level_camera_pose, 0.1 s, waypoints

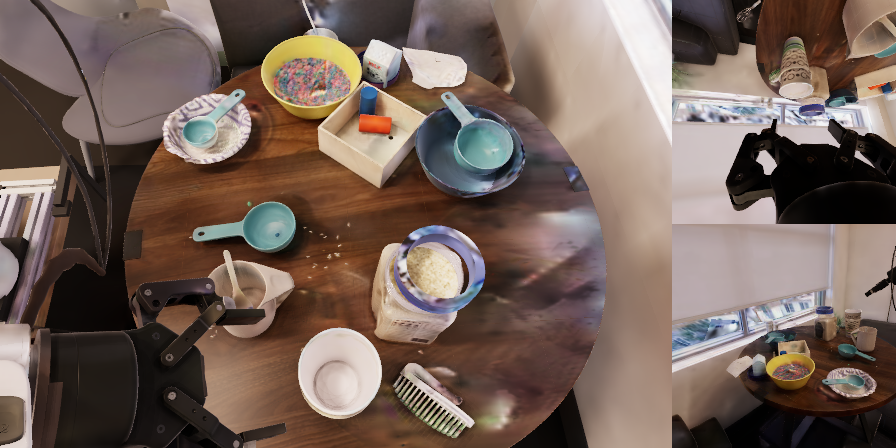R -50 375 55, 77 60 20, -24 -1 97, 87. Camera 619, 1 89 46, 100 -1 0
R487594264577560520476499597087

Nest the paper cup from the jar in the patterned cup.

done
